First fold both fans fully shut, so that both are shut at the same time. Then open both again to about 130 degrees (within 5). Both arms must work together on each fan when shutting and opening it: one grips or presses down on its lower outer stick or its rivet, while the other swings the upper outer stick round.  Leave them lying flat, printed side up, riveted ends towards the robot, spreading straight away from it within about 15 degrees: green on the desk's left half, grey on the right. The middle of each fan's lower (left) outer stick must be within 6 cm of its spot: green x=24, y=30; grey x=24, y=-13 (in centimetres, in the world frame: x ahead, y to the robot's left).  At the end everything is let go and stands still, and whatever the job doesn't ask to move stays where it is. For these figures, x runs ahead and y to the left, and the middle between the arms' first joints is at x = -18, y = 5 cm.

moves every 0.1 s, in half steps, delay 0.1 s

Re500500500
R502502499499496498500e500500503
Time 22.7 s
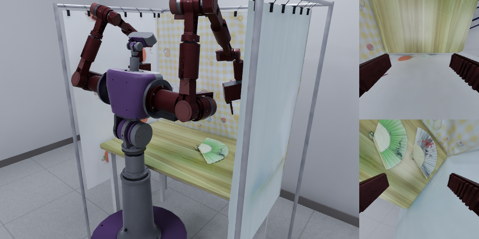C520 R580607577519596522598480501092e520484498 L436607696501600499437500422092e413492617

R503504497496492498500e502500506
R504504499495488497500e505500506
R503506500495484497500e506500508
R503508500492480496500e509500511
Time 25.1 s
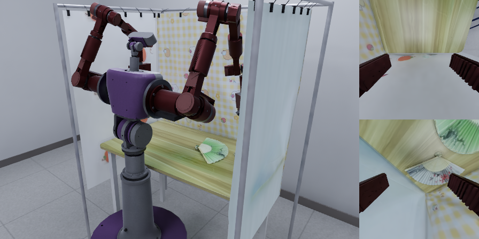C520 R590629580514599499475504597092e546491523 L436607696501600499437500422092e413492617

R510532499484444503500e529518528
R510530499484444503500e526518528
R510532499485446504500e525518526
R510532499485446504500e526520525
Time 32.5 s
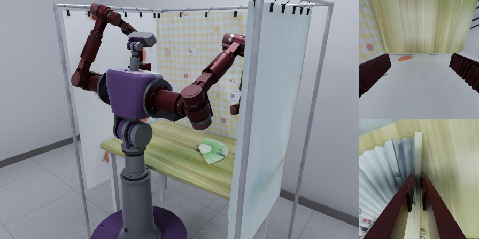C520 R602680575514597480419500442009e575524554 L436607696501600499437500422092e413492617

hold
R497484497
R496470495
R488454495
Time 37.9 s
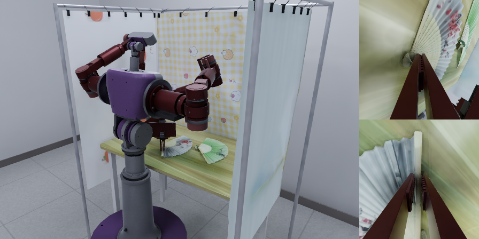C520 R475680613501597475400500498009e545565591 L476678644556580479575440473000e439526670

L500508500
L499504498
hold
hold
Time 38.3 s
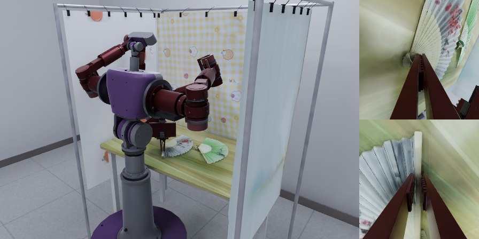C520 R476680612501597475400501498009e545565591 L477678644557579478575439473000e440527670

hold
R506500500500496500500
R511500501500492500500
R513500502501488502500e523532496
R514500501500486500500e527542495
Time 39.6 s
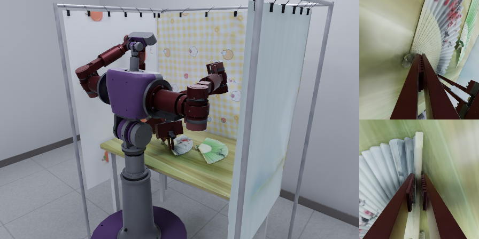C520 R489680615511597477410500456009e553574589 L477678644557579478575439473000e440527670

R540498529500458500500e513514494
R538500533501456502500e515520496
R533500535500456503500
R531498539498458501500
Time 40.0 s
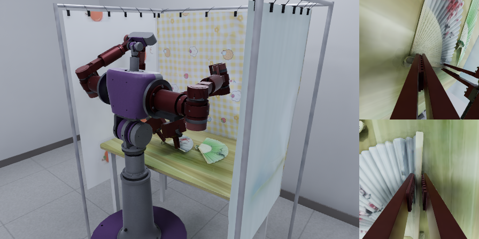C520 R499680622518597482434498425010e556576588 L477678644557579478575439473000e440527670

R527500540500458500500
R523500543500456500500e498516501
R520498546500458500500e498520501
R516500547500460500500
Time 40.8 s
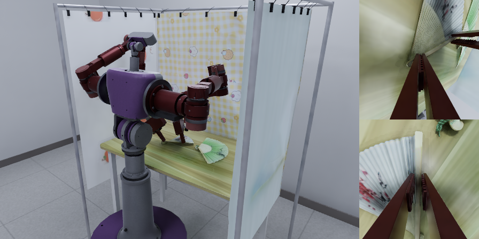C520 R507680641524597494491496400009e554577589 L477678644557580478575439473000e440527670

R493500548498458501500e487526506
R489502546498458501500 L500508506e506506500
R486500546499458498500 L499510508e507508499
R484500545499460498500
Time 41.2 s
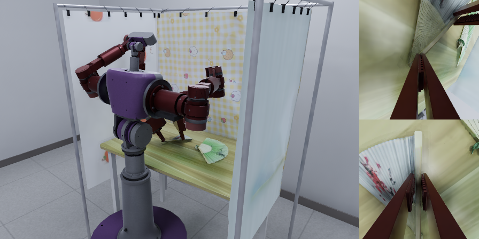C520 R506679653526597502529494405009e549580591 L476678643556580478575439473000e439527670

R478498542497460500500e477520507
R477500538497462500500e481526506
R475502532500464500500
R475500526500468500500
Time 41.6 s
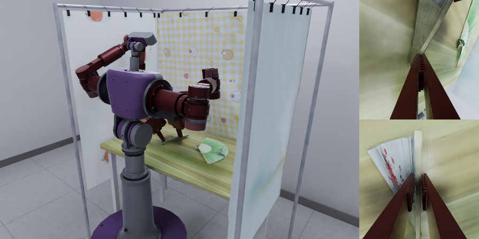C520 R502679662525597508557492418009e544584592 L477678643556579478575439473000e440527670

R480500522499474498500
R480502517499478498500e490554498
R483502511498484501500
R487502509498486501500
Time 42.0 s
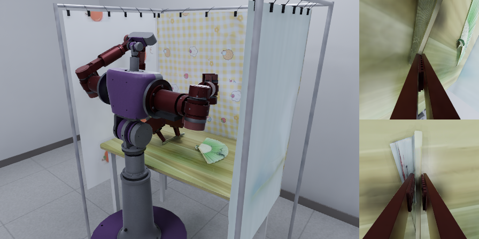C520 R499679667524596512571491430009e542590593 L477678643556579478575439473000e440527670

R488502508500488500500
R488502505500492500500
R493502501
R497502497
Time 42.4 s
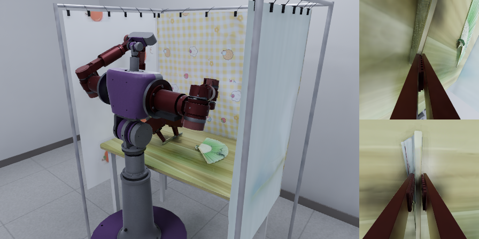C520 R496679669522596515578491438009e540597592 L477678643556579478575439473000e440527670

hold
hold
R497502500498498501500
R497502503498494501500
R494502505500492500500
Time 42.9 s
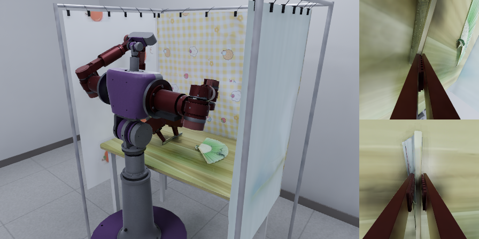C520 R496679669522596515579491439009e540598592 L477678643556579478575439473000e440527670

R491500505500490500500
R488502505500490500500e496512498
R490502506500490500500
R490502503498492501500e493520495
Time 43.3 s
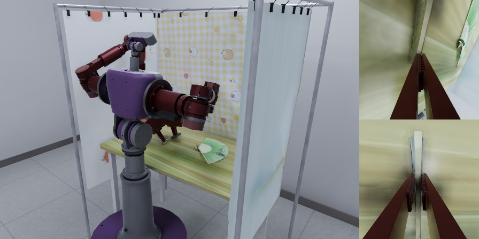C520 R494679671521596517584492446009e539602591 L477678643556579478575439473000e440527670

R491502502498494501500e496512498
R494502500
hold
Re504490502
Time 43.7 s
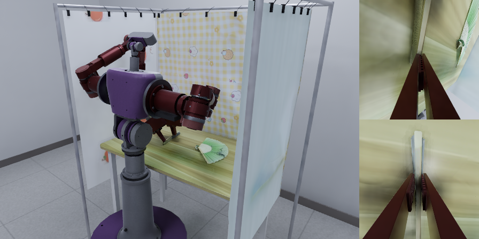C520 R493679672519597518586492450009e537606590 L477678643557579478575439473000e440527670

Re505488503
Re504488502
L498498501
L498492501
L501486502
L503482500
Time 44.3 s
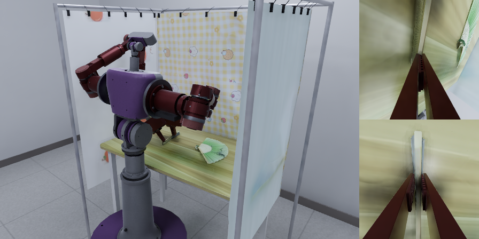C520 R492679671519597517586492450009e537607590 L476678644556580478575440473000e439526670

R504488499 L509478498
R509476495 L516478494
R538486473500506500500 L520478493
R563496457500510500500 L520478493
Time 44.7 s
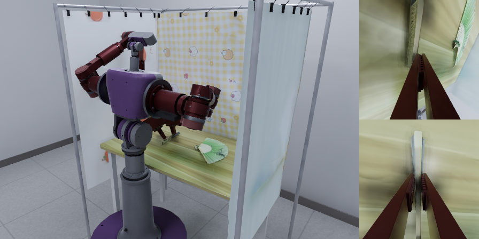C520 R493677669519597516586492450009e540606589 L478673643556580479576441473000e436521668

R578500447500510500500 L522478495e484482500
R587500442500510500500 L522478495e483482501
R591500441502510499500e597490457 L519480494
R591500441502512499500e595480454 L519482494
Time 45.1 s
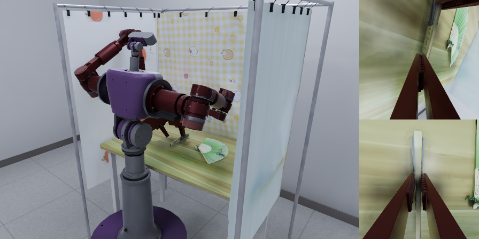C520 R509676657520597515582492443009e557609582 L483669642555580479576441473000e433517667

R582498446500510500500 L515486496
R575500449500508500500 L509490498
R548514470499506498500 L504496499
R522524489e517498489
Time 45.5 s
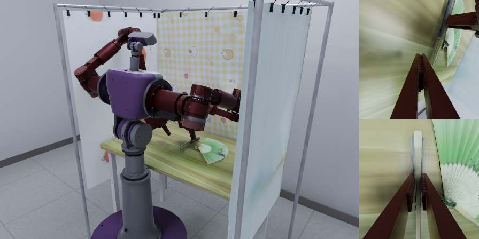C520 R525677646521597514578492438009e573607573 L485666641556580479576440473000e432515666

R506514498e507494496
R502504499
hold
hold
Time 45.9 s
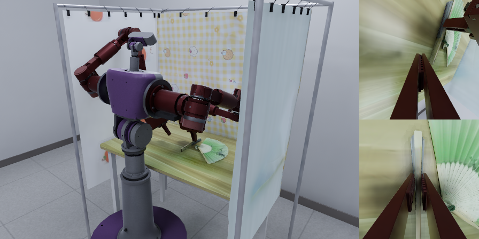C520 R526679645521597513578492438009e574607572 L486666641556580479576440473000e432515666

R501500502502500499514
R500500500500500500508
hold
hold
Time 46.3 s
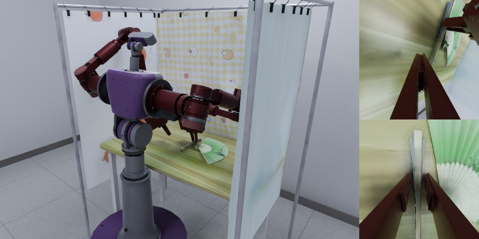C520 R526679645521597513578491438018e574607572 L486666641556580479576440473000e432515666

hold
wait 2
R500488500
R500474500
R502456496501508502512
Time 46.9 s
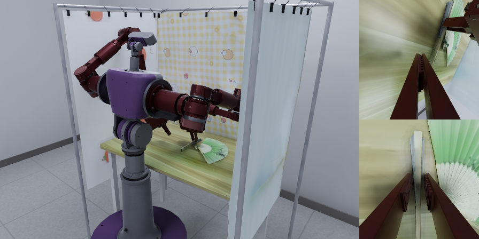C520 R526678645521597513578491438018e574606572 L486666641556580479576440473000e432515666

R502442490501518504512
R506454474500538506512
R509472458498556507509e510490494
R509480455498560507510e513492491
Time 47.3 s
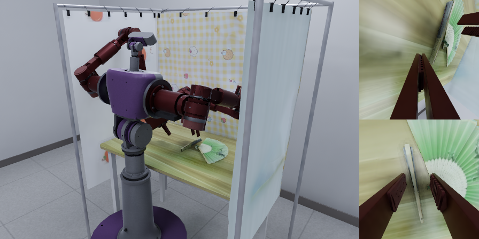C520 R527668641520598509562494421037e576603572 L486666641556580479576440473000e432515666

R512482456500562506507
R509486455498562504508
R509488455497562503507
R508488454496562501509e511498491
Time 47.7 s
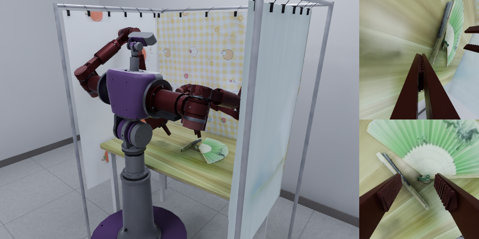C520 R530664631519598498518495402050e578604569 L486666641556580479576440473000e432515666

R509488455496560498507e513488491
R512484456497560497509
R509486455496562495507
R509488458496556495507e516484491
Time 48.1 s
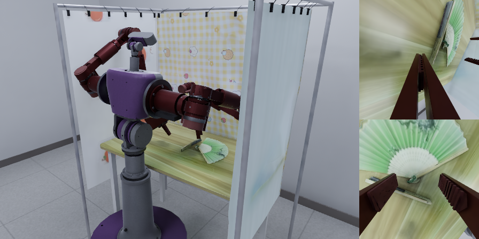C520 R531662623517598489476493403063e580604568 L486666641556580479576440473000e432515666

R509488464496548495505e521468490
R508490475496534495500
R504494483497520497500
R502498493499510498500e507482499
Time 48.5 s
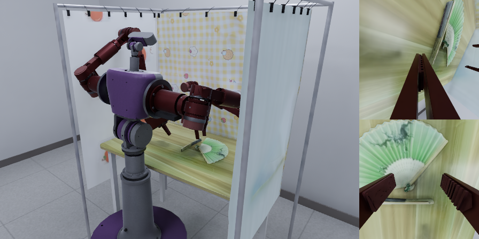C520 R533659615514597479441492419070e583602566 L486666641556580479576440473000e432515666

Re506482500
hold
hold
hold
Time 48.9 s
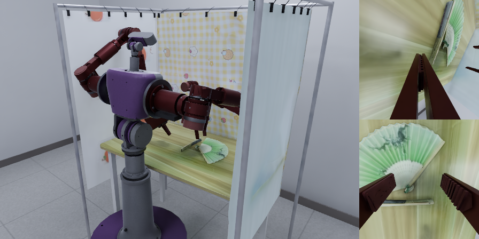C520 R533659614514597479439491421070e583599566 L486666641556580479576440473000e432515666

R496500498e501490502
R486500499504504499500e505466503
R479500497506510498500e508434506
R477502488503516497500e509406508
R483504477502524496500e508386504
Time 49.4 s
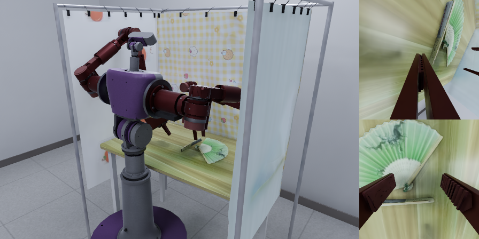C520 R530660613514597480434494425070e585590566 L486666641556580479576440473000e432515666

R494508471503532495500e505372496
R507508465503538495500e498364488
R524504464502544493500e492364481
R531500468504546492500e485378476
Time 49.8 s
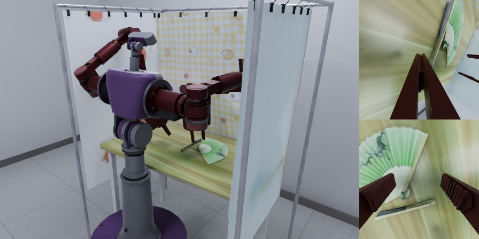C520 R528661607512597479419497441070e586566565 L486666641556580479576440473000e432515666

R535496473504544492500e481392474
R531494481503536495500e483420477
R522494492502522496500e490454485
R509496498502508499500e496484495
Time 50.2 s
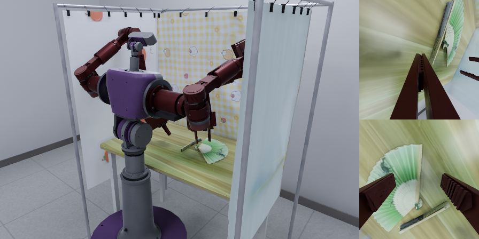C520 R535661601509597477404503472070e582544560 L486666641556580479576440473000e432515666

hold
hold
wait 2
R499506496
R499512493500504500500
